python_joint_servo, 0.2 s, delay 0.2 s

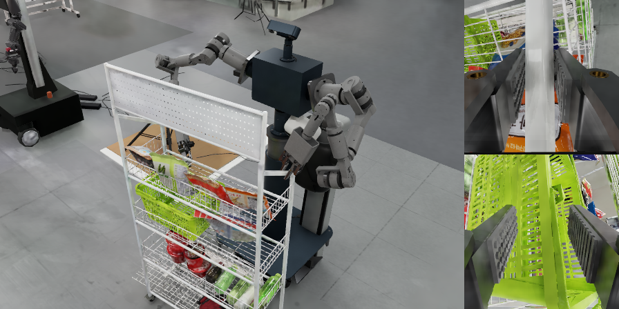R joints -110 44 61 -107 11 -24 -42, 339 -288 -54, 56 78 -29, 47 0 88, 38. L joints 25 71 -93 -111 -86 136 103, 385 324 211, 6 -34 -94, 7 94 -33, 20. Camera 1488 1054 1192, -61 -55 -56, -67 74 0
right.servo_j([-1.925, 0.771, 1.060, -1.863, 0.200, -0.419, -0.735])
right.gripper.move(0.038)
left.servo_j([0.442, 1.243, -1.623, -1.932, -1.504, 2.369, 1.797])
left.gripper.move(0.020)

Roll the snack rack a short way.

right.gripper.move(0.040)
left.servo_j([0.432, 1.262, -1.606, -1.919, -1.486, 2.359, 1.798])
left.gripper.move(0.012)
